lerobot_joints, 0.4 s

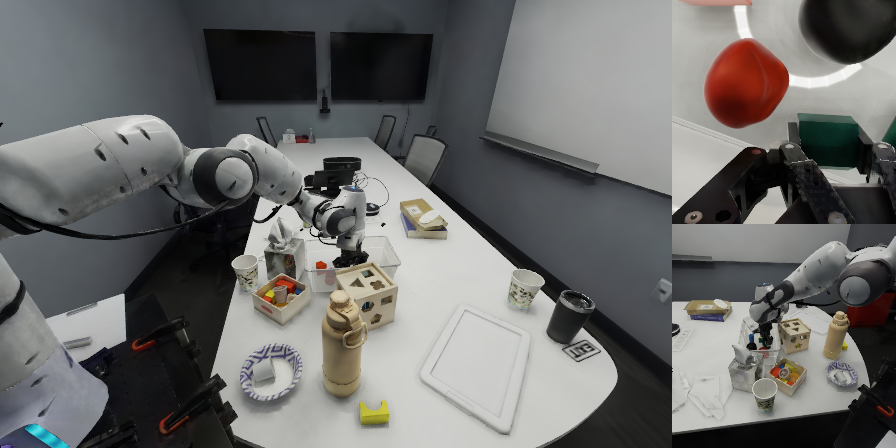R joints 11 79 -12 -56 15 133 103, 742 56 23, -1 0 -100, 96 -27 -1, 41. Camera 158 -478 657, 61 64 -46, 72 -69 0
{"j1.pos": 11.4, "j2.pos": 78.6, "j3.pos": -11.9, "j4.pos": -55.6, "j5.pos": 15.5, "j6.pos": 132.5, "j7.pos": 102.7, "grip.pos": 46}

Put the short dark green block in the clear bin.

{"j1.pos": 11.6, "j2.pos": 78.4, "j3.pos": -12.0, "j4.pos": -55.4, "j5.pos": 15.3, "j6.pos": 132.6, "j7.pos": 102.8, "grip.pos": 0}
